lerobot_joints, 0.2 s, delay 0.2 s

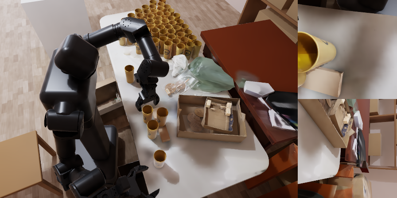R joints 8 -11 -56 -139 -3 55 78, 371 -429 239, 88 39 -26, 40 -91 0, 94. L joints 66 174 74 -85 -40 -77 -29, 356 -16 154, 0 0 -100, 92 39 0, 85. Camera 322 -656 1154, 4 57 -82, 100 -5 1
{"right_j1.pos": 8.0, "right_j2.pos": -11.4, "right_j3.pos": -55.7, "right_j4.pos": -139.3, "right_j5.pos": -3.1, "right_j6.pos": 54.6, "right_j7.pos": 77.6, "right_grip.pos": 100, "left_j1.pos": 66.3, "left_j2.pos": 173.6, "left_j3.pos": 73.8, "left_j4.pos": -84.5, "left_j5.pos": -40.1, "left_j6.pos": -77.3, "left_j7.pos": -28.7, "left_grip.pos": 91}

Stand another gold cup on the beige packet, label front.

{"right_j1.pos": 8.0, "right_j2.pos": -11.4, "right_j3.pos": -55.7, "right_j4.pos": -139.3, "right_j5.pos": -3.1, "right_j6.pos": 54.6, "right_j7.pos": 77.6, "right_grip.pos": 100, "left_j1.pos": 65.8, "left_j2.pos": 171.8, "left_j3.pos": 72.5, "left_j4.pos": -84.6, "left_j5.pos": -38.4, "left_j6.pos": -76.6, "left_j7.pos": -30.0, "left_grip.pos": 91}
